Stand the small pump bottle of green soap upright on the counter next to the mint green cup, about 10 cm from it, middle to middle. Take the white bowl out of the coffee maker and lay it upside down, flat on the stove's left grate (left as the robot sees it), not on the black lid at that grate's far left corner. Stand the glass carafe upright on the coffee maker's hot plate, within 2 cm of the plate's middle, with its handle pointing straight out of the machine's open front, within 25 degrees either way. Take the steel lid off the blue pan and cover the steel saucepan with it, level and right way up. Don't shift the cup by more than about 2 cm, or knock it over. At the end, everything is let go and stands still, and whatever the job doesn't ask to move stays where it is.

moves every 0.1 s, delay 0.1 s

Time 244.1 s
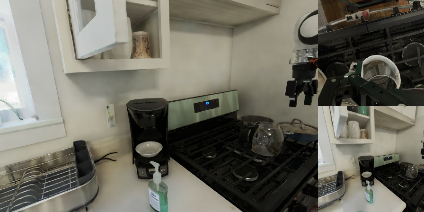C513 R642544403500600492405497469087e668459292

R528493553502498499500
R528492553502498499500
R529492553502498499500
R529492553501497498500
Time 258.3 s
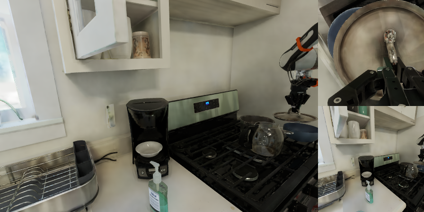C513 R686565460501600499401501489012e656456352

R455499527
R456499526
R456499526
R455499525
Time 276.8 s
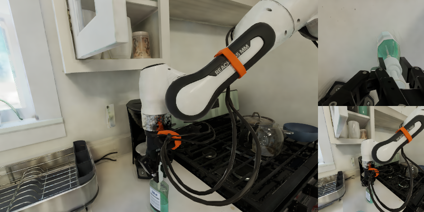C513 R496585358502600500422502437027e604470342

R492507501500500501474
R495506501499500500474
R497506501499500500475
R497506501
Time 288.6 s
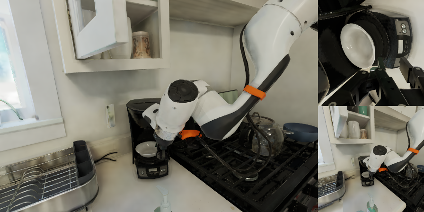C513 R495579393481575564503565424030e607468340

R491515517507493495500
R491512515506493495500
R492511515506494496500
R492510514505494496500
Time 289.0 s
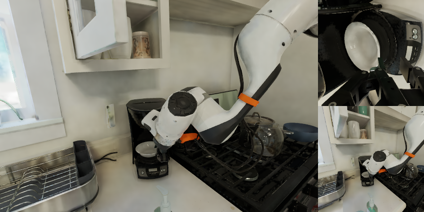C513 R494583398480571568511570430030e604470341

R493510512504495496500
R493510511504495496500
R493510510504496497500
R493509510504496497500
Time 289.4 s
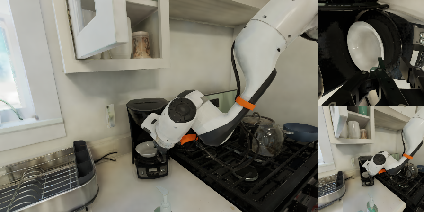C513 R493585402479568570515573434030e602472342

R494508508503496497500
R495507506502497498500
R495505504
R495504503
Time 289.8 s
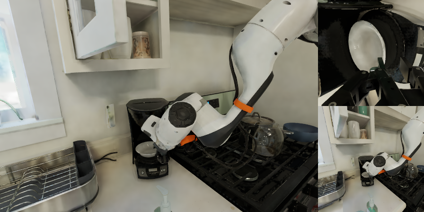C513 R493586403478566572518575436030e601473342

R495504502
R495504502
R496504502
R497503501
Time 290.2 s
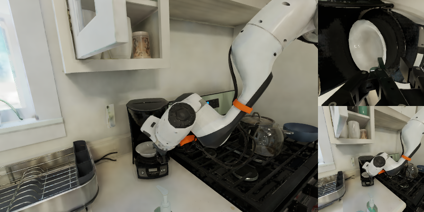C513 R492586404478566572519575437030e600474342

R498502501
hold
hold
hold
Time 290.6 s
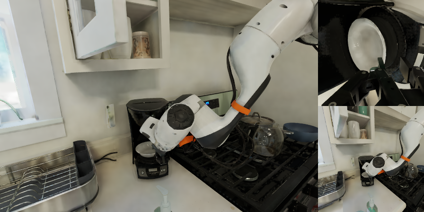C513 R491587404478566572520575437030e599475343

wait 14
R496509510
R491518521500502500500
R486526530
R483529531
R483530529
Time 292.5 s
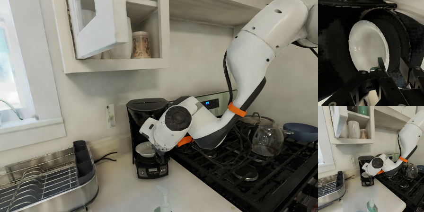C513 R491590408479566572519575437030e597477344

R485525523
R487519518
R489511512
R491506508
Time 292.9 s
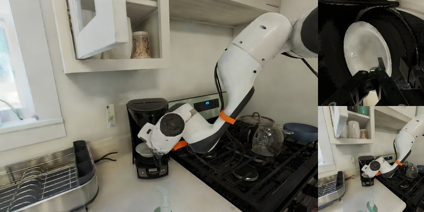C513 R489596414480567572518575436030e593483347

R492503506500499500470
R494503505500499500470
R495503505500500500474
R496504504500500500484
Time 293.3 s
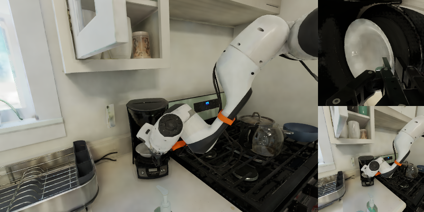C513 R487596415480566572519575436011e593484348

R497504502500500500494
R498503501500500500495
R499502499499500500495
R500502499
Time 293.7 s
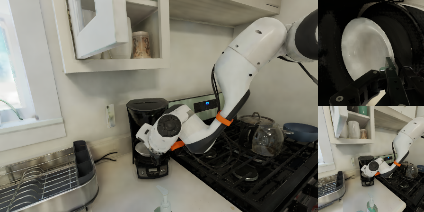C513 R486597416480566572519575436005e592485348

R501502499
R501502499
R501502499
R502488491
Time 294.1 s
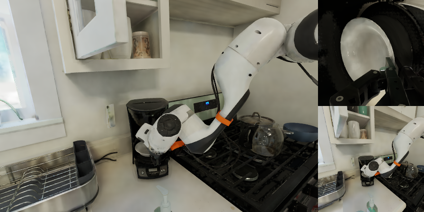C513 R486597416480566572519575436005e592485349

R503475483
R503475483
R506476488
R508478493
R509480495
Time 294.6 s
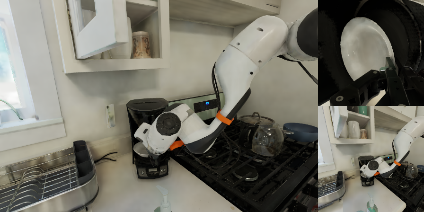C513 R485596413478567571519574436005e593484348

R509481496
R509483497
R509488498
R507495498
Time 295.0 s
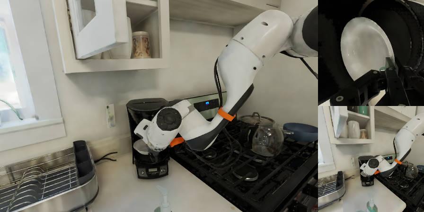C513 R485591412479567571519574436005e594482347

R504501499
R501504500
R499504502
R498502502
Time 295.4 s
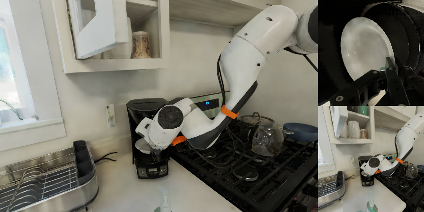C513 R487590411480567571519574436005e596480346

R497501503
R497501503
R497501502
R496501501
R496501501
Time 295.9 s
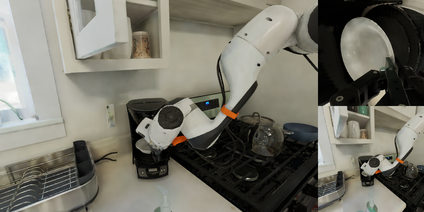C513 R488590412480567572519574436005e596480346

R496502501
R496502501
R496502501
R497502501
R498502500
hold
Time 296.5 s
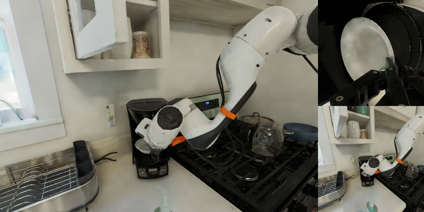C513 R487591412480567572519575436005e595480346

hold
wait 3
R507496487499499498495
R514492474498498495495
R521488462497496493495
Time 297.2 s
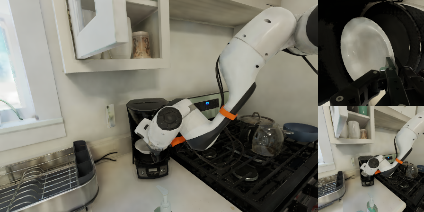C513 R487591411480567572519574436005e595480346

R523486464498496492495
R531481463498496489495
R536479463498495487495
R541478460497494485495
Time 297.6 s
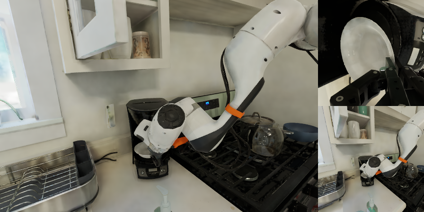C513 R489590401481570568525571434005e597477343

R536481469498495488495
R540480473497494484495
R544479476496492479495
R547478481494490475495
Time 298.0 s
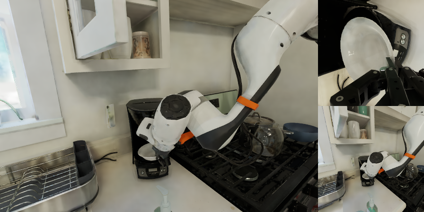C513 R496586392487575565536565433005e603471340

R547477485493488474495
R546478492492487473495
R545479498492487473495
R543481500491487473495
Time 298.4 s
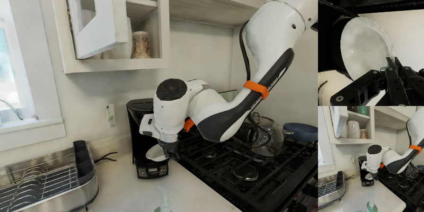C513 R505581388500581559556549433005e608467339

R541482501491487473495
R538482501491487474495
R536481501491487474495
R534481502491488474495
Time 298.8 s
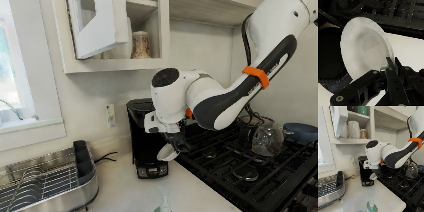C513 R516578389515584552573526437005e610465339

R533480502491488474495
R532481503490488474495
R530483504490488474495
R528487505490488474495
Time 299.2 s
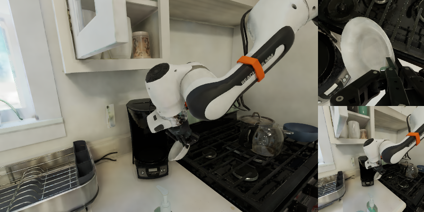C513 R525573390531582548583502444005e610465340

R526490506489488474495
R525493507489489474495
R524494508489489474495
R523495510489489474495
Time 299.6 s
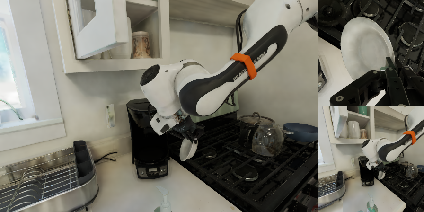C513 R533570392546576546586476455005e608467341

R522495511489489474495
R520495513489489473495
R519495516490488473495
R518496519491488473495
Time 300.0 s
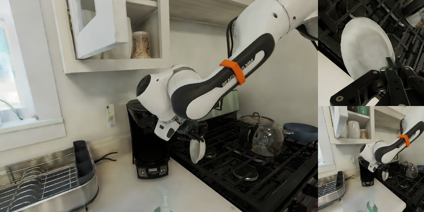C513 R541570395560567544580450467005e604471343

R517496520491488474495
R517496520491488474495
R517496520491488473495
R517495521491488473495
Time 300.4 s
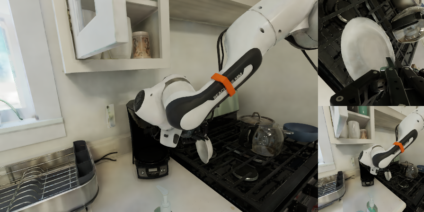C513 R546571399570555545568429481005e599476345

R517495521492488473495
R517495521492488473495
R517494520492488473495
R517494520491488473495
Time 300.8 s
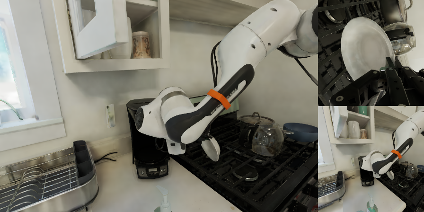C513 R552572404577541550550413494005e595481347

R517493520491489472495
R517497519493490475495
R516500517494491478495
R514502514495492482495
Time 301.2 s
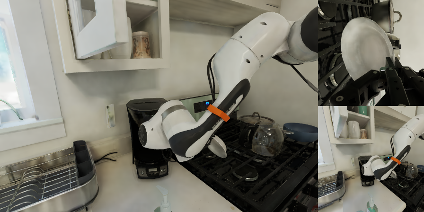C513 R556573409580527554529404506005e592485349

R511501510497494487495
R508499507499495491495
R506498505499496494495
R505498505500497495495
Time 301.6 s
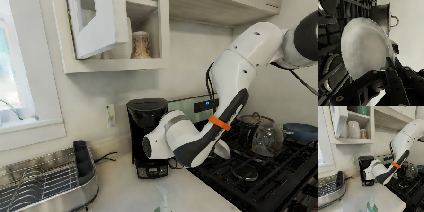C513 R559577411580521556519402509005e590488350

R505499506500497495495
R504500506500497496495
R504499506500497496495
R503497506500497497495
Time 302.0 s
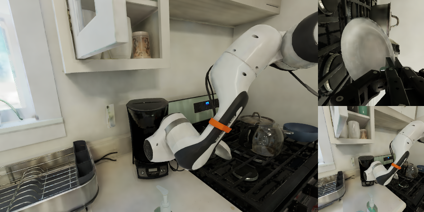C513 R560579411580520556518402510005e590489350

R502496506500497497495
R501494506500497497495
R501494506500497497495
R501494506500497497495
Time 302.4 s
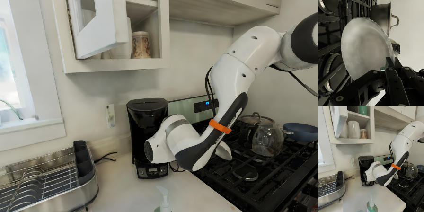C513 R560579411580520557517402510005e590489350

R502495504500498498495
R502496502
R502497501
R502497501
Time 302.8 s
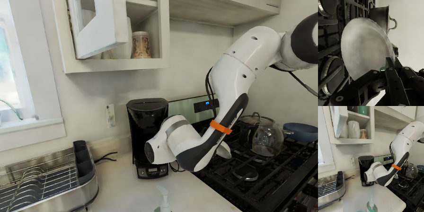C513 R560579413579518558515402510005e590489350

R502497500
R502497500
R502497500
R502497500
R502497499
R501498499
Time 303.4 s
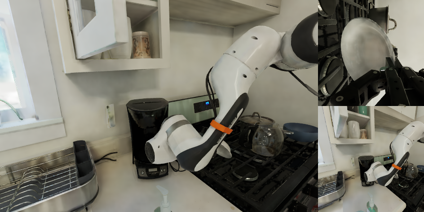C513 R560578413579518558515402510005e590489350

hold
hold
hold
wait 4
R499500498499500501514
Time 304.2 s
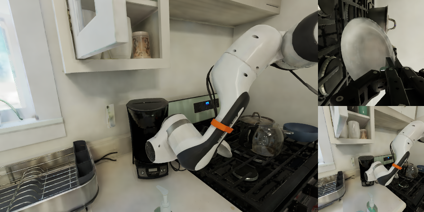C513 R560578413579518558515402510005e590488350

R498499498498500501508
R494503495497500504515
R490508493495500506506
R487515490493500509515
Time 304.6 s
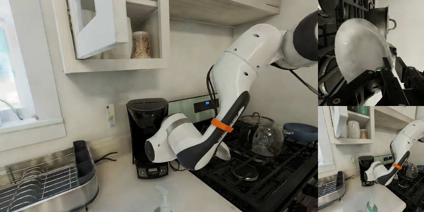C513 R559577412579519559516402511018e590488350

R484521489491501512509
R484527490490501514515
R485530492489501516510
R488531494489502517517
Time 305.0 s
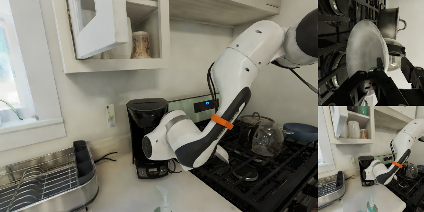C513 R556581409576529558523404518037e592487350

R491532494489502517510
R495531495490502516517
R498531495490502515510
R500527496491502514512
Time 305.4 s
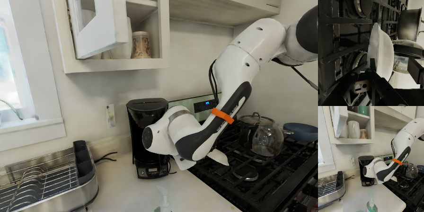C513 R553589408571545554536411527057e594485353

R501524496492502513505
R501519496494502511500
R500516495496502509500
R494513491497502508500
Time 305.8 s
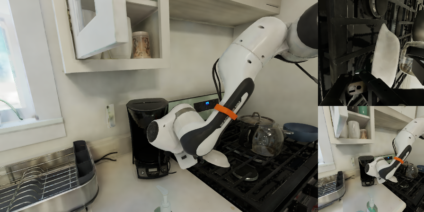C513 R553594409567554550543416533065e597483355

R488513486497502507500
R481511482497502507500
R476510480497502507500
R472508480498503507500
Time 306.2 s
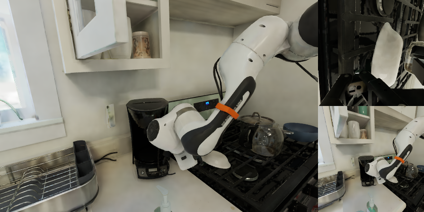C513 R551595406565558549545418536065e597482354

R469507481499503506500
R474495482500503505500
R479484484500504503500
R491467482500504502500
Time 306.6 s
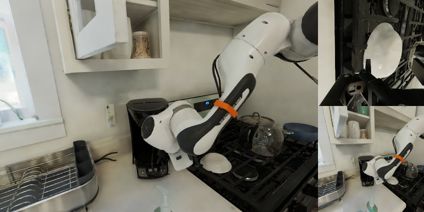C513 R545593401562561549548421538065e597481353

R501452481500504502500
R503461485499503502500
R503476489499502502500
R504492493
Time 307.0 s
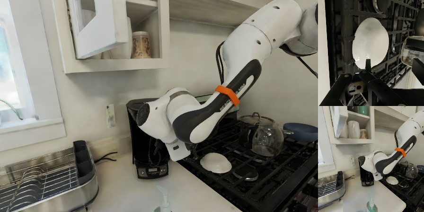C513 R543581397563561548550421536065e599478350

R504503495
R503508495
R502508496498502500500
R500506497
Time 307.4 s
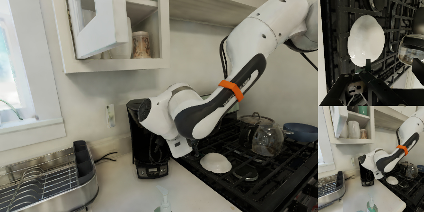C513 R544579396563561548549421536065e601475349

R498504499
R497503501
R496503501
R496503500
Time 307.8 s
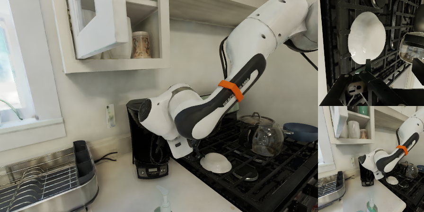C513 R545580396564561547550421536065e601476349

R495502500
R495502500
R496502500
R497501501
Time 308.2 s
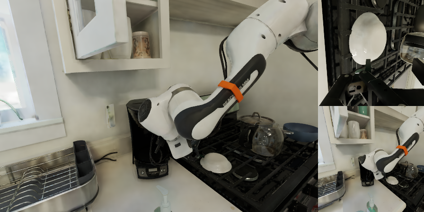C513 R545580396563562547550421536065e601476348

R499501501
hold
hold
hold
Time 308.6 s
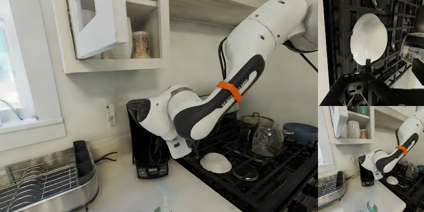C513 R544581396563562547550422536065e600476349

hold
R509493504504506504490
R517486508509512508490
R525479511513517511493
R530474513515519513500
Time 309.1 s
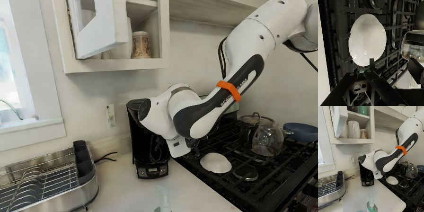C513 R545580397564562545555422529055e601475349

R535471512516520514500
R538471511516520515500
R539473510517520514500
R539475509517520513500
